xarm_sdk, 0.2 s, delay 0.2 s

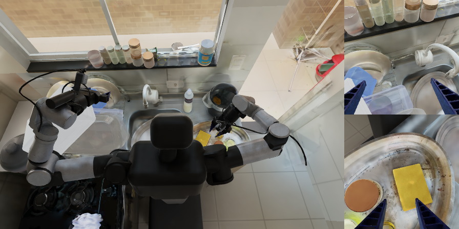R 236 -279 242, -36 49 -79, 70 70 12, 45. L 336 327 598, 80 -19 -57, -25 -97 -2, 103. Camera -188 -35 1296, 48 1 -88, -2 -100 -2
right.set_servo_cartesian([236.5, -278.7, 242.2, 171.7, -36.8, 140.0])
right.set_gripper_position(372)
left.set_servo_cartesian([336.3, 326.7, 598.3, -177.6, -55.3, -16.6])
left.set_gripper_position(850)

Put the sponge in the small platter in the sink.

right.set_servo_cartesian([264.8, -240.8, 179.3, 179.4, -30.6, 148.6])
right.set_gripper_position(375)
